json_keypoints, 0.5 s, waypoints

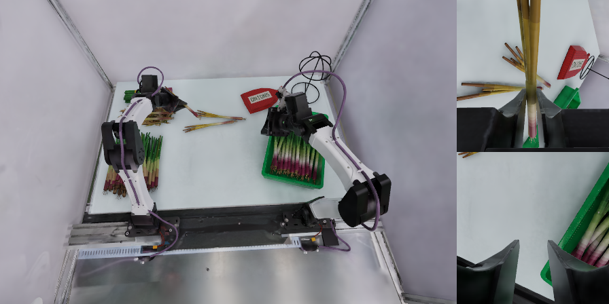R 308 -152 193, 55 41 -72, 16 -91 -39, 34. L 516 194 117, 58 -41 -70, 48 -53 70, 12. Camera -169 13 963, 45 -1 -89, -5 -100 -1
{"right": {"points": [241.2, -201.7, 279.8, 303.3, -127.8, 203.5, 312.1, -177.1, 182.3]}, "left": {"points": [446.5, 244.0, 201.2, 523.8, 186.1, 128.1, 508.7, 202.8, 105.8]}}

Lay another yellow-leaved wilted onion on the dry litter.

{"right": {"points": [233.3, -210.4, 281.9, 293.7, -139.9, 201.1, 302.8, -190.1, 182.4]}, "left": {"points": [474.8, 286.3, 210.5, 555.2, 270.3, 121.6, 533.4, 280.8, 104.9]}}
